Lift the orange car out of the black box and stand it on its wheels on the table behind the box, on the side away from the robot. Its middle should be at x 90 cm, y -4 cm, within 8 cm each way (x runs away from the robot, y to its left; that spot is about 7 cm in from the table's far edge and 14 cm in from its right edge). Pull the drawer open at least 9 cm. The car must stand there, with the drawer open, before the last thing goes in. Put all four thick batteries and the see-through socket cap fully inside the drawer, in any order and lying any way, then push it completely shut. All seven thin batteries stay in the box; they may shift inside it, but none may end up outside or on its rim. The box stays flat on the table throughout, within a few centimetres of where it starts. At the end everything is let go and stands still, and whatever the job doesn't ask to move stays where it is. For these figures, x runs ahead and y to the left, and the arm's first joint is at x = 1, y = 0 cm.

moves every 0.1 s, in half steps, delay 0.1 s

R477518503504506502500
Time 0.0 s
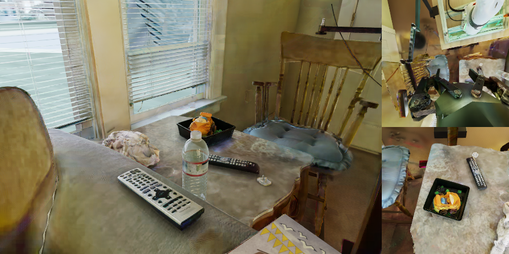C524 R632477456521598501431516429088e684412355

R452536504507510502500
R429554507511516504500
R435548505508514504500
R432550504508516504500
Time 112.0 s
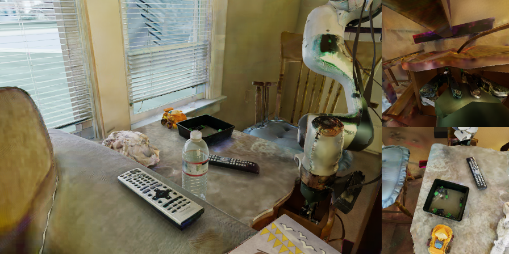C524 R593649407514598514435519427028e612486453

hold
R496466495
R493434491
R489400489
R487372487
R490346490
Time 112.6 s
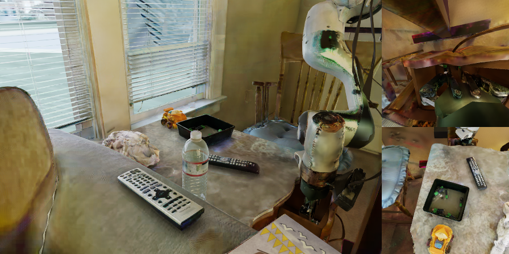C524 R591642404512598512435517426028e612480452

R494330492
R494322502e539328482
R494318512e550322474
R487322533
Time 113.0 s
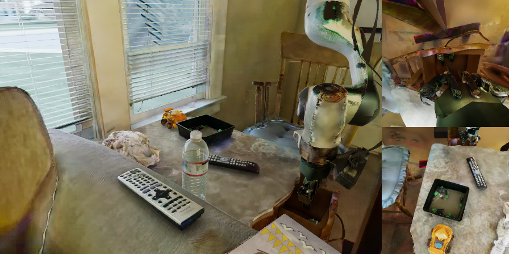C524 R585622401512599511434516427028e614463450

R482328549505498496500
R477360566505502496500
R476388574506506495500
R478414576505510494500
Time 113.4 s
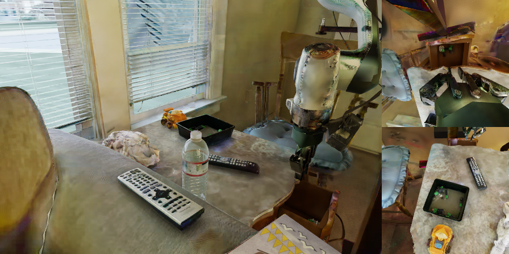C524 R578604407511599512433516428028e619446447

R490442553504506495500
R484460555502510493500
R476472561501516492500
R464476571501520492500
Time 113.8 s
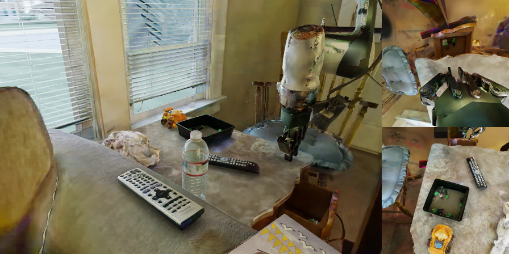C524 R572596417514598512428518433028e623438444

R472480559501516492500
R472484562501516492500
R473488564500518490500
R467490571499520488500
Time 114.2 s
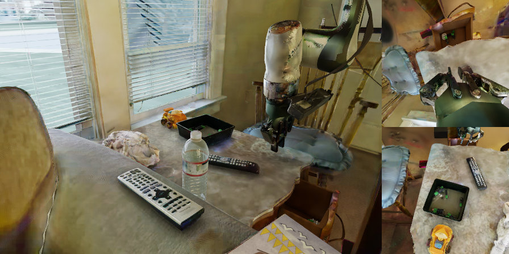C524 R566594426515598511423519439028e624438444

R476494554499516488500
R473498554497516490500
R470500553497518490500
R462500562496522488500
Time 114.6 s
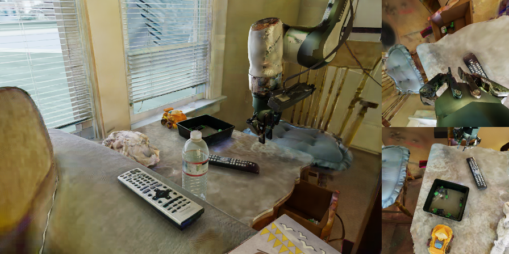C524 R559593436517598511418520447028e624440445

R471498548494518489500
R468498550494518489500
R466500551494518489500
R460498559496520488500
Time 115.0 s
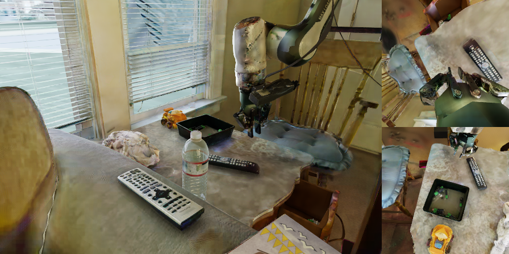C524 R552593447520598508413521456028e623445448

R470500543496516488500
R466500544495516486500
R463500547495518486500
R456498557493520488500
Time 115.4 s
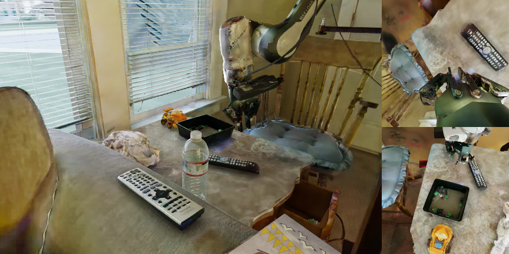C524 R546592457522597507409523465028e621449449

R467500543494516489500
R466500544493518488500
R464502548493518488500
R457500559493522488500
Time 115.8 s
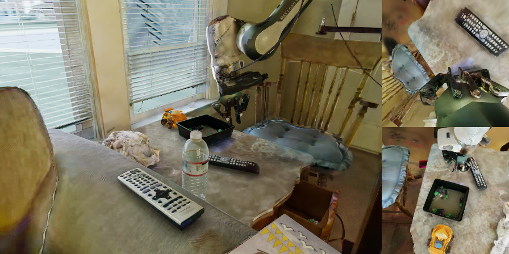C524 R539592466524597504407524473028e617455450

R466502544493516488500
R465504547493518488500
R464506551493518488500
R458506560493522488500
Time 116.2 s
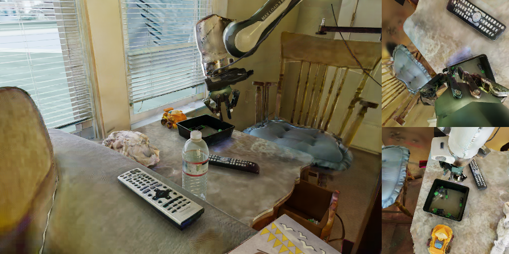C524 R533591475526597502405526481028e614461450

R467504546491518489500
R478528537491516489500
R492544529490514490500
R500554526490512490500
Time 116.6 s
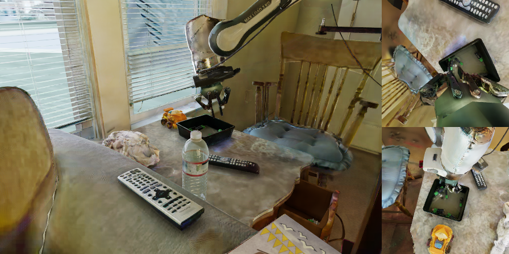C524 R526593484527596500404527490028e608470449

R504544515490508490500
R511538504491506492500
R515532493491504492500
R520526490491502492500
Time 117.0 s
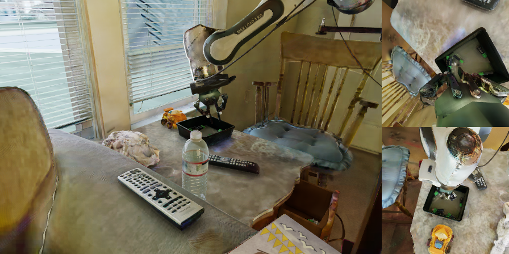C524 R526600487528596498404528493028e605478448

R521522488494500492500
R520518490494500492500
R518516491495500494500
R517516492495500494500
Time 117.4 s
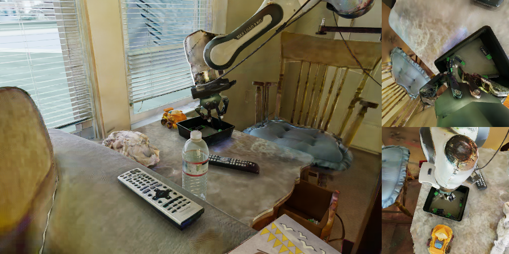C524 R528603487529596497404529494028e605480448

R515516493496500495500
R515516493496500495500
R512510496
R511506494
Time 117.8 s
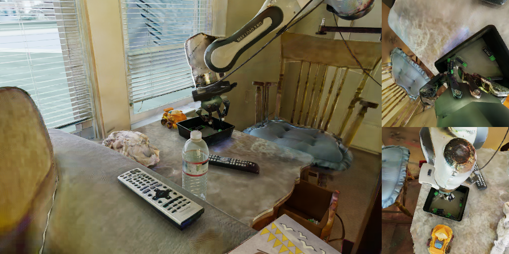C524 R529606486530595496405529494028e605481448

R509502495
R508502497
R508502497
R506502495
R508502494
R508500494
R506498495
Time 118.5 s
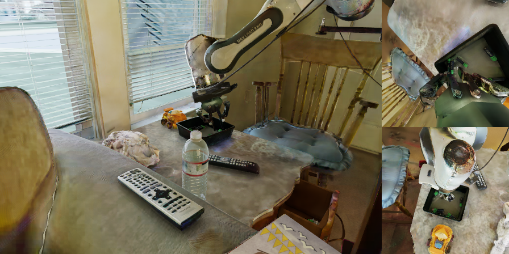C524 R529606486530595496405530493028e605482448

R505496496
R503496498
R500498497
R500498497
